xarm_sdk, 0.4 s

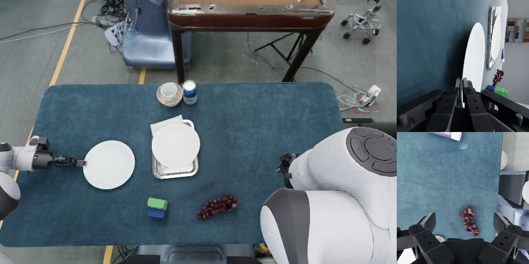R 329 -250 308, -1 -2 -100, -100 -1 1, 85. L 456 458 34, 3 -89 -45, 2 -45 89, 3. Camera 247 -27 884, 39 1 -92, 2 -100 0
right.set_servo_cartesian([329.5, -249.9, 308.5, 179.7, -1.0, -89.4])
right.set_gripper_position(849)
left.set_servo_cartesian([455.7, 458.5, 34.0, 116.7, 0.0, 2.1])
left.set_gripper_position(29)

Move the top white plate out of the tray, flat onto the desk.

left.set_servo_cartesian([456.4, 467.5, 40.0, 116.9, -0.1, 2.1])
left.set_gripper_position(430)
